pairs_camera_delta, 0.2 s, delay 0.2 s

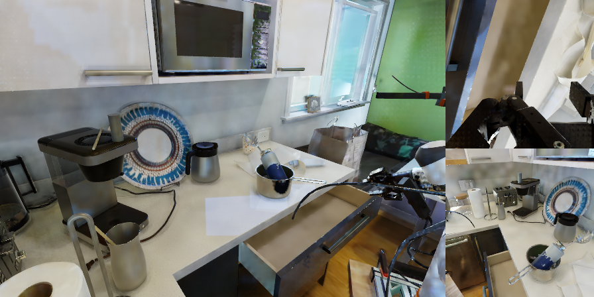R 595 160 905, -51 30 80, -58 -81 -6, 56. Camera 558, 0 -93 -36

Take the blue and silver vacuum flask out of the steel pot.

position x=-58 y=-98 z=-5 rotation rx=+1.2 ry=-5.6 rz=-29.1 grip=+21
